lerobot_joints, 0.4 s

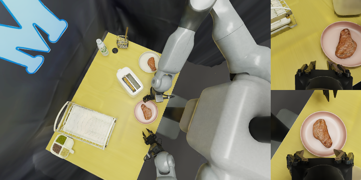R joints 44 63 -104 121 53 -30 -21, 268 10 134, -9 27 -96, 87 50 6, 89. L joints 86 -1 10 -136 -64 13 -34, 217 233 81, 46 -22 -86, -46 -89 -1, 35. Camera 364 87 953, 6 -14 -99, -91 -41 0
{"right_j1.pos": 44.3, "right_j2.pos": 63.2, "right_j3.pos": -104.2, "right_j4.pos": 121.3, "right_j5.pos": 53.3, "right_j6.pos": -30.0, "right_j7.pos": -21.4, "right_grip.pos": 100, "left_j1.pos": 86.4, "left_j2.pos": -0.9, "left_j3.pos": 10.3, "left_j4.pos": -135.9, "left_j5.pos": -64.5, "left_j6.pos": 13.2, "left_j7.pos": -33.6, "left_grip.pos": 39}

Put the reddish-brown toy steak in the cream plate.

{"right_j1.pos": 43.7, "right_j2.pos": 70.0, "right_j3.pos": -105.8, "right_j4.pos": 117.6, "right_j5.pos": 56.1, "right_j6.pos": -26.8, "right_j7.pos": -19.9, "right_grip.pos": 100, "left_j1.pos": 86.4, "left_j2.pos": -0.9, "left_j3.pos": 10.3, "left_j4.pos": -135.9, "left_j5.pos": -64.5, "left_j6.pos": 13.2, "left_j7.pos": -33.6, "left_grip.pos": 40}
